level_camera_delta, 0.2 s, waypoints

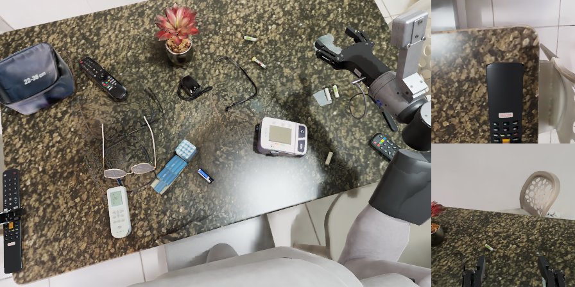R 261 511 380, -42 27 87, 90 1 43, 70. L -471 660 15, -3 98 19, -98 1 -21, 39. Camera 748, 0 96 27, 100 0 0

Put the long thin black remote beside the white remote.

L494564490497500501478
